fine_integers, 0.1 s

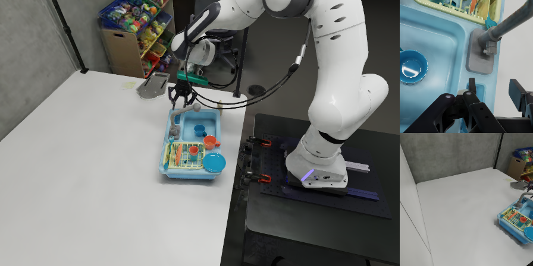R 567 -176 189, 14 55 -82, 89 29 35, 46. Camera 300 543 908, 14 -63 -76, -98 -22 0
56699,-17632,18911,-15505,-23685,-8384,4611

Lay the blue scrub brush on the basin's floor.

58139,-20123,19558,-17412,-24145,-5413,4592
